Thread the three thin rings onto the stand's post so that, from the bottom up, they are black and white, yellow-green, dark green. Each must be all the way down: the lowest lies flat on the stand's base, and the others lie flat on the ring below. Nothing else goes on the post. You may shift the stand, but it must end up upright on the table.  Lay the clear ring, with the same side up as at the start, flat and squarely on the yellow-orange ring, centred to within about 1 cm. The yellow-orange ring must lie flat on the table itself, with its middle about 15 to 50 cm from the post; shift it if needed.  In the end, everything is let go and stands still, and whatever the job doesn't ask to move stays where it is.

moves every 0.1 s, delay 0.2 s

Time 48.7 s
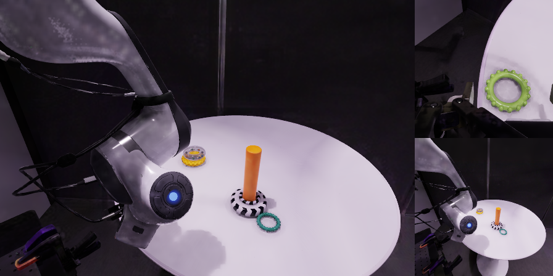C529 R449619373458564564583498556084e424471316

R501501498
R501502499
R501502501
R500502501
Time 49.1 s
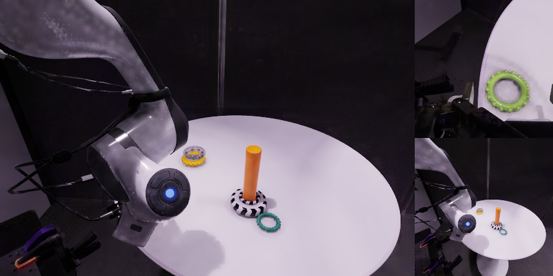C529 R449618372459564564583498556084e422470316

R500502502
R500502501
R500502501
R501502501
R498505509
R496507516
R494516523
R493524526
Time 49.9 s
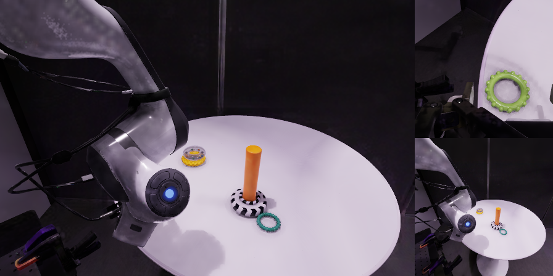C529 R448618373459564565584498555084e423470317

R497530520
R500534513
R504530507
R506524504
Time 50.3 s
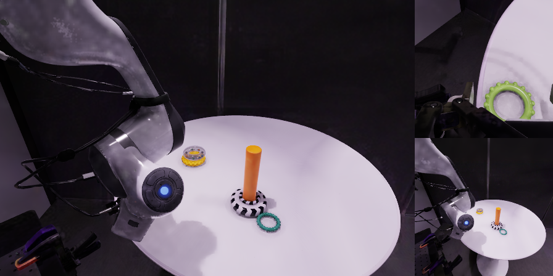C529 R445624379458564564583500555084e426473320

R506516503
R505510502
R505505501
R505503501
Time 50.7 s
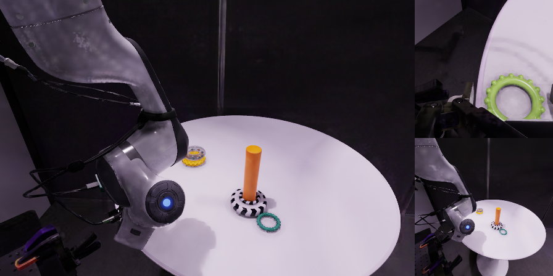C529 R445630379457564564583500555084e431477322

R505502501
R505502501
R505502501
R505502501
R505502502501500499467
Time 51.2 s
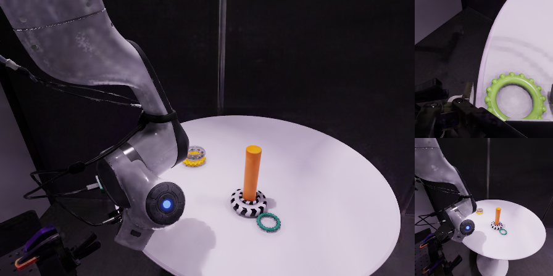C529 R445630379457564564583500556084e431477322

R504502502501500500467
R503501501501501500468
R501501501500500500484
R500501500500500500485
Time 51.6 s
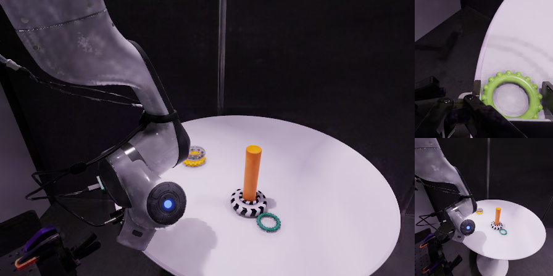C529 R446630379458564564583499555066e432478322

R499501500500500500485
R499501500500500500485
hold
hold
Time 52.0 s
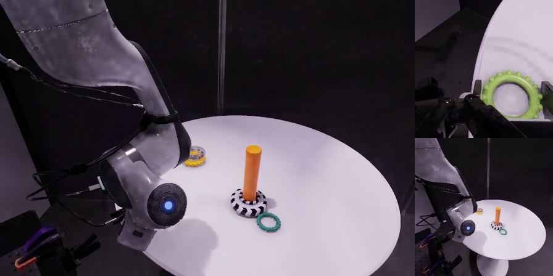C529 R446630379458564565583498555066e432477321

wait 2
R503491500
R507480500
R522461501500501500490
R535443502499502501490
R547429501499502501490
R535439498
R535439497499501502490
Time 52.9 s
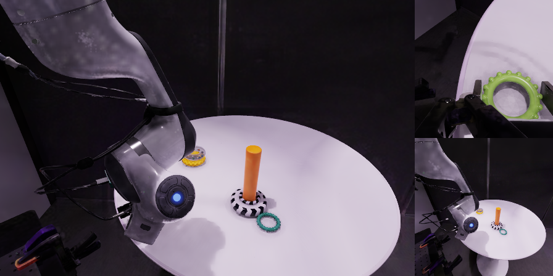C529 R453625381460564566584498554066e430476320

R536442496499501503490
R545440497499501503490
R553438497498502503490
R556437497498502503490
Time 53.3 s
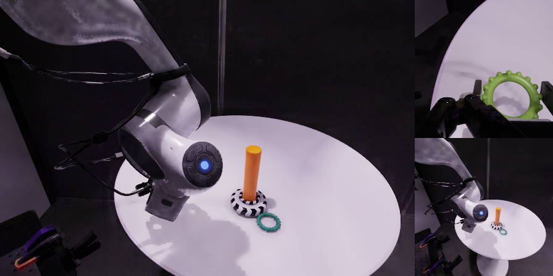C529 R469607383463564568586496550066e424471316

R557438498498502503490
R557439498498501503490
R558443498497501503490
R560447498496501503490
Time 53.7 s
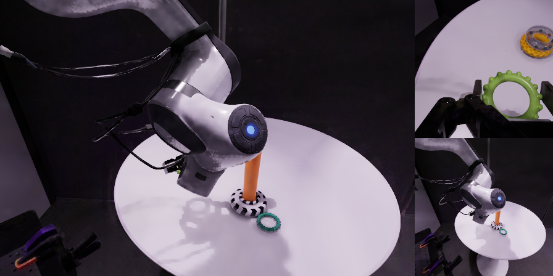C529 R488591384467563570589495546066e424470314

R555459498496501504490
R550470498496501504490
R545479498496500504490
R533486496496499504490
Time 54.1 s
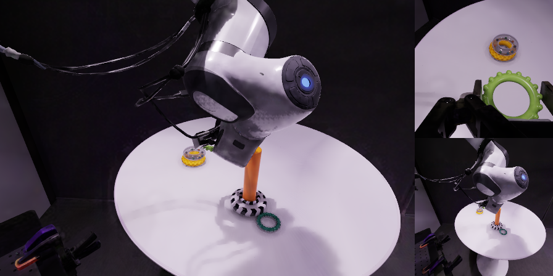C529 R506577386470563572590494542066e427472314

R530492496496499504490
R526496496496499504490
R524497495495499504490
R520497495495499504490
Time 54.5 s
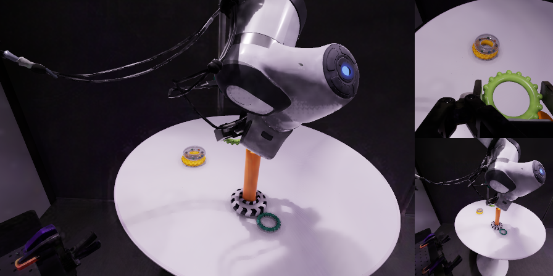C529 R516575386472562573591494540066e432476314

R516496495495499504490
R509495494495498503490
R505496493495498503490
R503497493495498503490
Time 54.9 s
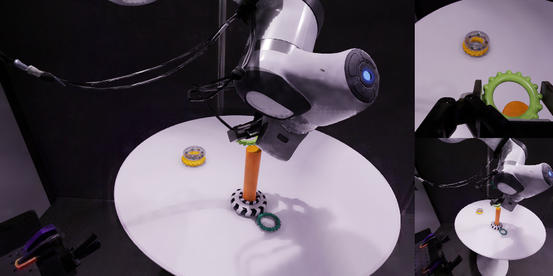C529 R524576387473562574592495539066e437481315

R502498493495498503490
R503499493495498504490
R503500493495498504490
R503499493495498503490
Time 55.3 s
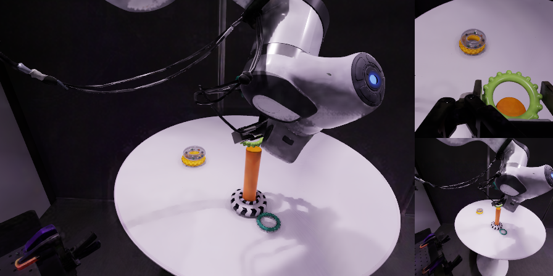C529 R526578387473562574592495538066e439483315

R500497493495498503490
R498495493495498503490
R497493493495498503490
R496492493495498503490
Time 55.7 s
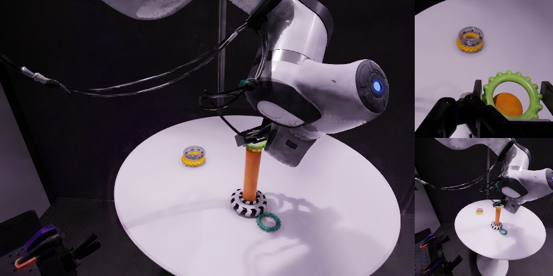C529 R527580387473562574592495538066e441484316

R496492493495498503490
R497492494496498502490
R497494496497499502490
R497497498
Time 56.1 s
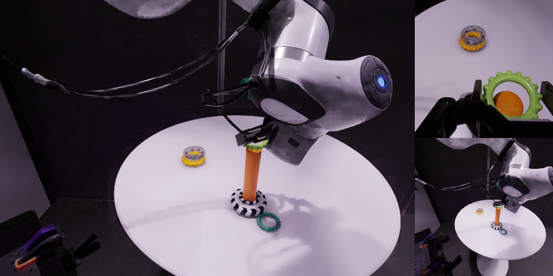C529 R527578386471563572592498539066e441484316

R497499500
R497500501
R498500501
R498500501
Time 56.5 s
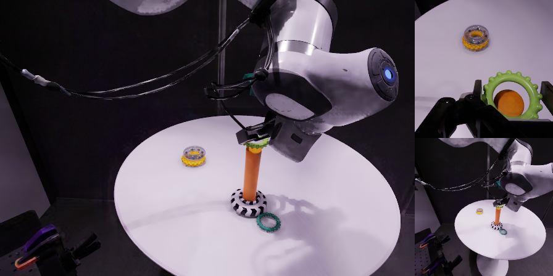C529 R527578385470564571592500540066e441484315

hold
hold
hold
hold
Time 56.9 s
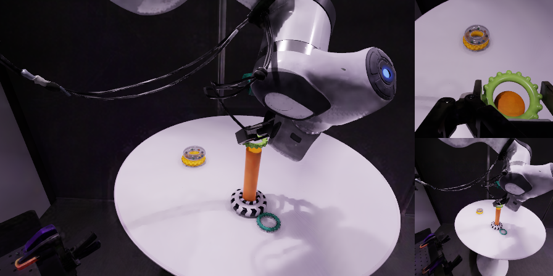C529 R527578386469564571592500540066e441484316

R503503501
R506507502
R505511502
R504514501
R504514501
R504512501
R505510502
R505508502
R505508502
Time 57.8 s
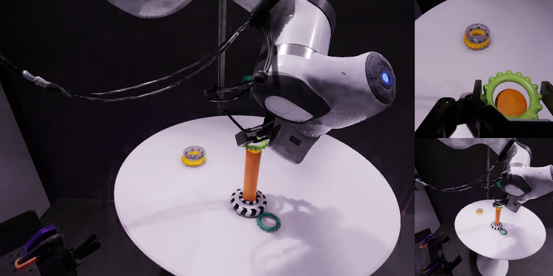C529 R527579386469564570592500540066e441485316

R505508502
R505511502
R505513503
R505515503
R505516504
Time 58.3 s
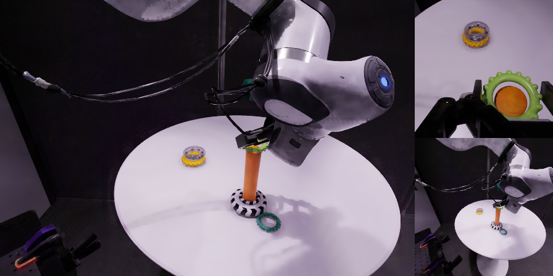C529 R527582385469564570592501539066e442486316

R505518504
R506520504
R506525504
R506530505502499498490
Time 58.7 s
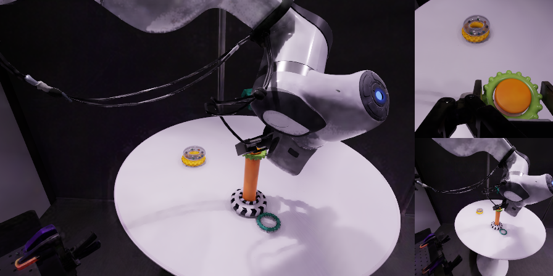C529 R527587385469565570592501539066e444488317

R506536505503499498490
R506541506503500499490
R506544507503500499490
R507542508504501499490
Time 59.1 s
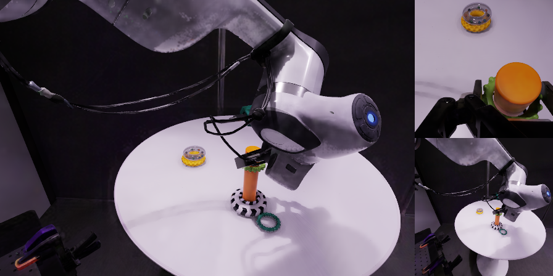C529 R527598385469566568591501541066e447492318

R508530508504501499490
R508523509505501499490
R508518508505501499490
R508515508505502499490
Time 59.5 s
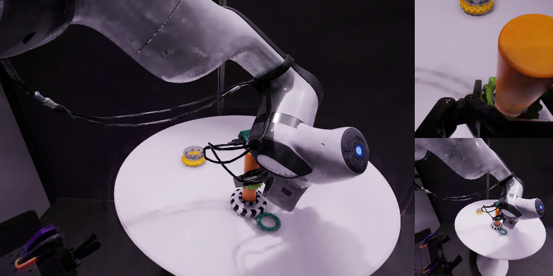C529 R526611384468567567591502541066e451498319

R508513508505502499490
R508510508505502499490
R507508508505502499490
R508506509505502499490
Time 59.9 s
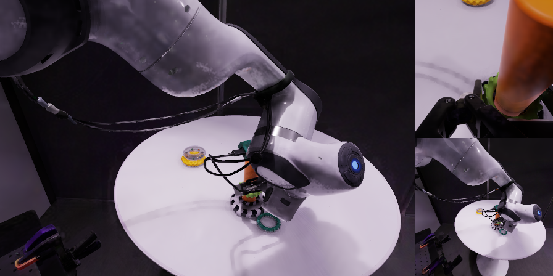C529 R527616384468567567591501542066e453501319

R507505509505502499490
R507505509505502499490
R507504508505502499490
R507504508505502499490
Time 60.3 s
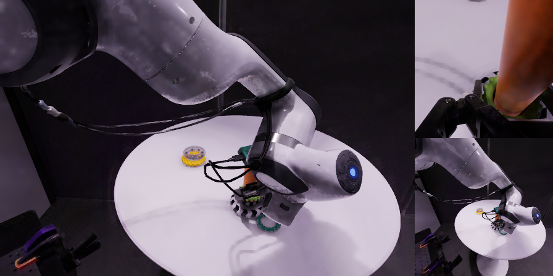C529 R527620384468567567591501542066e454504320

R507501508505502499518
R507499508505502499518
R507497509505502499518
R507496509505502499509
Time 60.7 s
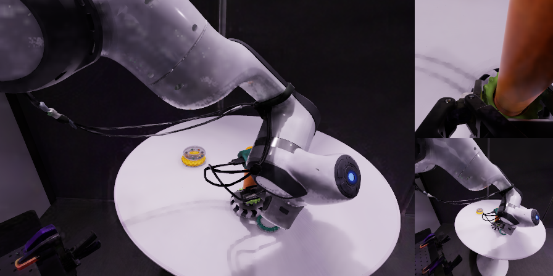C529 R527622384468567567591502542075e454505320

R506497506504502499500
R504499503503501500500
R502499501
hold
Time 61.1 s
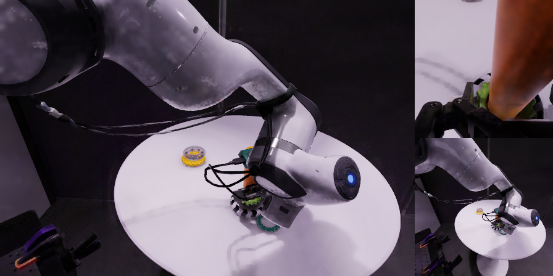C529 R528621386470565570591499540084e455506320

hold
hold
hold
hold
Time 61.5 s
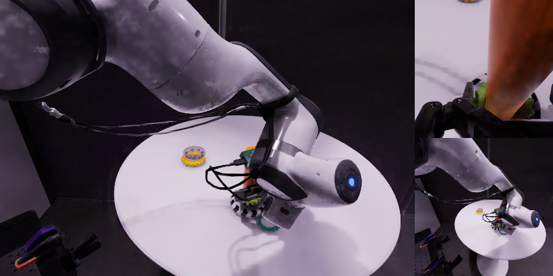C529 R529621386470564571592499540084e455506319

hold
hold
hold
hold
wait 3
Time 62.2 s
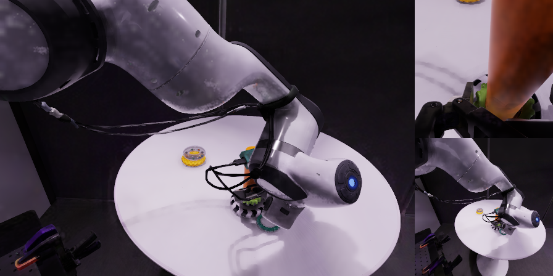C529 R529620387470564571592499540084e455506319

R504496490
R508492481
R514490468
R517489458
R517491455
R512495463
R510501468497498500500
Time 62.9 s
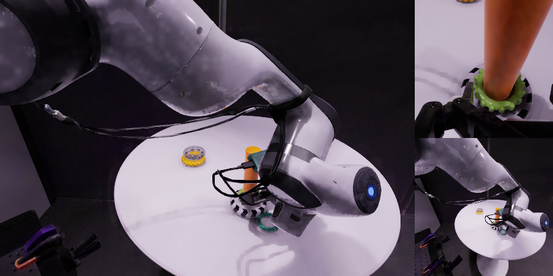C529 R534617377471562573592498538084e456506315

R508507474496497500500
R507510477496497500500
R506512479496497500500
R505511481496497500500
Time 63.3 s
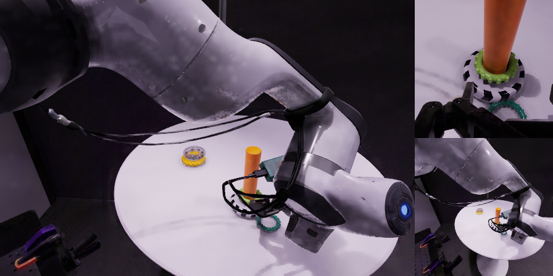C529 R537615369471562573593498538084e457507312

R503509484496497500500
R503508486496497500500
R502508487497497499500
R502509486497497499500
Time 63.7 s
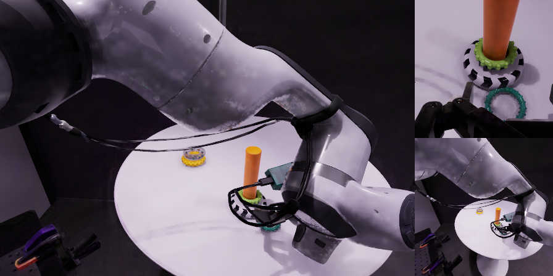C529 R539617366471562573593498538084e458509310

R502510486497497500500
R502509486496497500500
R501508489496497500500
R500507491496497500500
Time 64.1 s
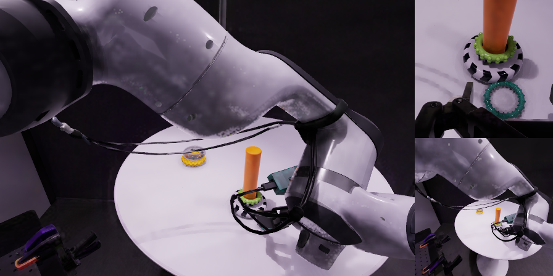C529 R540618363471562573592498538084e458510309

R499506493496497500500
R498506494496497500500
R498506494496497500500
R498506494496498500500
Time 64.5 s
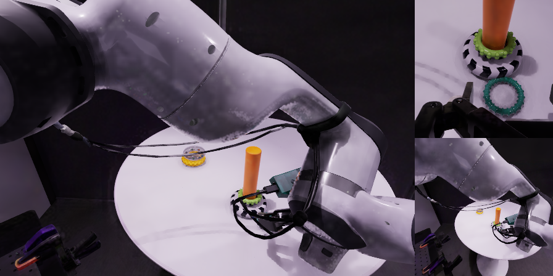C529 R540618363471562573592498538084e459511309

R499504495497498500500
R499503497
R500502499
hold
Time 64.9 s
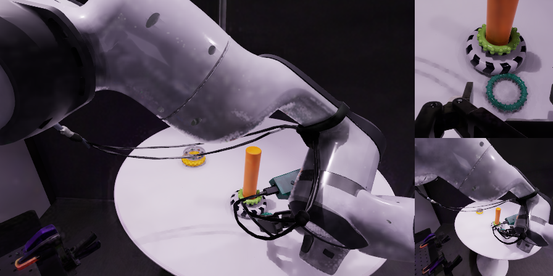C529 R540619361470564571591498540084e459511309

hold
hold
hold
hold
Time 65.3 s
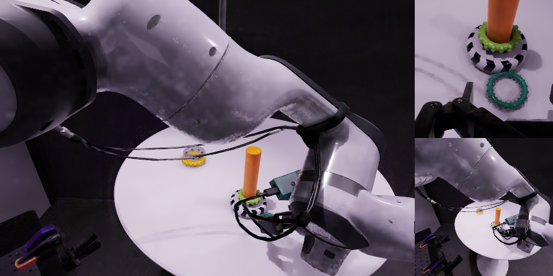C529 R540619361470564571591498541084e459512309

R499502508
R498505516
R497514523
R498521527
R501527521
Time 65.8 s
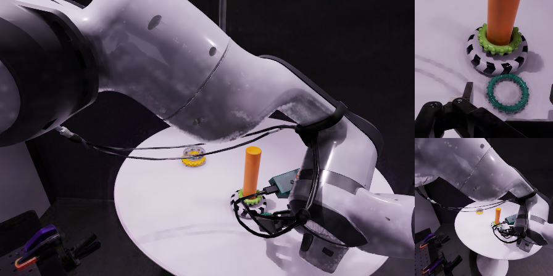C529 R539620363469564570591499541084e459512310

R504529514
R506524507501503499500
R507517504502503499500
R506509503502503498500
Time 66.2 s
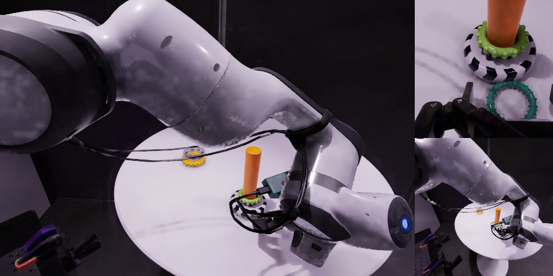C529 R537628368467565569591501542084e460516313

R505504502502503498500
R505500503502503498500
R504499503503503498500
R504499503503503498500
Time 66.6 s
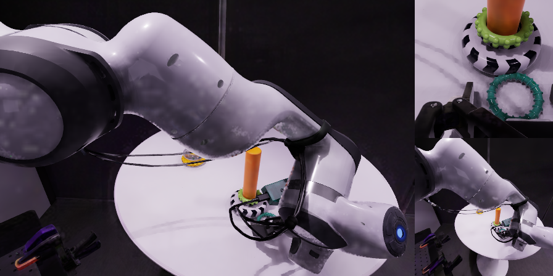C529 R537631368467565568591502542084e461519313

R504499503503503498500
R504499503503503498500
R504499503503503498500
R503498503503502498465
R501498503503502499465
R500499502502501499466
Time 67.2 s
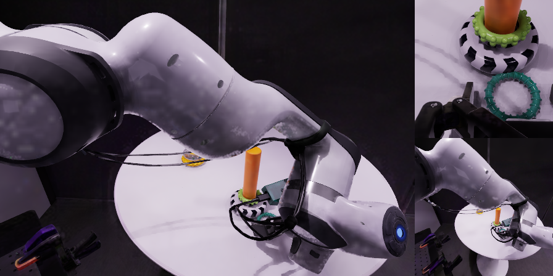C529 R538631368469565569591500541082e461519313

R499499500501500500482
R498500500501500500484
R498500500500500500484
R498500500500500500484
